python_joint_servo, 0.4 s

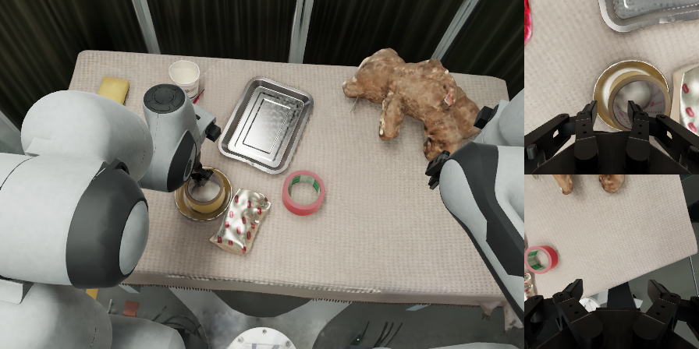R joints 12 -42 -22 -156 -16 115 -21, 324 -313 291, 0 0 -100, -35 -94 1, 85. L joints -3 4 -3 -156 -1 159 -22, 399 212 72, -1 -1 -100, -47 -88 1, 42. Camera -5 25 1069, 39 2 -92, 9 -100 2
right.servo_j([0.212, -0.739, -0.379, -2.722, -0.281, 2.000, -0.372])
right.gripper.move(0.085)
left.servo_j([-0.045, 0.072, -0.053, -2.717, -0.009, 2.783, -0.384])
left.gripper.move(0.042)

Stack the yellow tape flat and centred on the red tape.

left.servo_j([-0.053, 0.141, -0.041, -2.707, 0.020, 2.846, -0.407])
